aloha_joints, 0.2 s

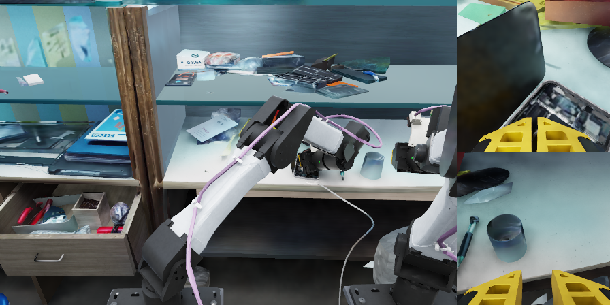R joints -28 64 23 12 -14 -8, 315 -339 113, 86 -18 -47, -20 -98 0, 18. L joints -50 150 118 -24 -57 -53, 480 -137 18, 84 30 -45, 36 -93 4, 0. Camera -370 113 510, 88 -2 -48, -2 -100 0
[-0.867, 2.625, 2.065, -0.411, -0.989, -0.931, 0.00, -0.483, 1.125, 0.408, 0.208, -0.248, -0.135, 0.19]

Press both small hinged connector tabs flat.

[-0.879, 2.588, 2.100, -0.471, -1.011, -0.918, 0.00, -0.483, 1.125, 0.408, 0.208, -0.248, -0.135, 0.20]
